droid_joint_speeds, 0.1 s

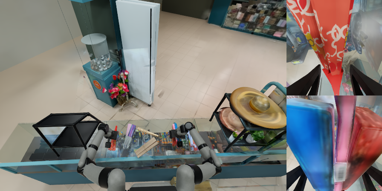R joints -28 49 -22 -95 -72 -71 -54, 470 -264 30, 18 0 -98, 0 100 0, 81. L joints -36 47 -31 -86 -109 -71 -13, 492 293 23, 20 -4 -98, 18 98 0, 47. Camera -74 32 1166, 68 -2 -73, -4 -100 -1

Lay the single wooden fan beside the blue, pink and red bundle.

[-0.06, 0.04, -0.04, -0.01, 0.05, 0.02, -0.03, 0.09, -0.04, 0.04, 0.00, -0.03, 0.08, -0.04, -0.06, 0.48]
